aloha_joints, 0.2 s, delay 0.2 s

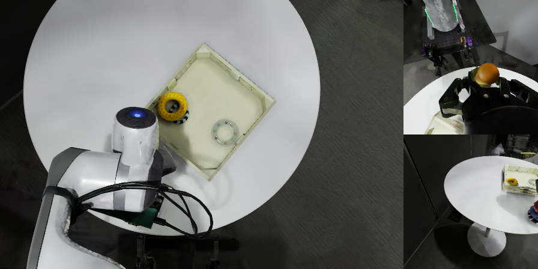R joints 4 18 2 -124 12 106 16, 389 90 134, -59 15 -80, 27 96 -2, 65. Camera 496 -78 963, 12 0 -99, 4 -100 0
[0.071, 0.306, 0.030, -2.166, 0.211, 1.850, 0.273, 0.74]

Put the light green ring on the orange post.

[0.070, 0.355, 0.031, -2.150, 0.211, 1.879, 0.259, 0.28]
